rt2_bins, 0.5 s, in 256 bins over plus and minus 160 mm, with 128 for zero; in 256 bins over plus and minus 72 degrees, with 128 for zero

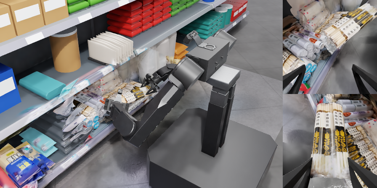R 564 -106 190, 43 66 -61, 90 -39 21, 68. L 577 172 222, 55 -63 -55, -82 -51 -24, 96. Base. Camera -407 1289 1325, 48 -67 -56, -81 -58 0

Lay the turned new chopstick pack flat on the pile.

0 156 124 122 134 144 61 188 159 160 120 121 141 190 9 128 128 128
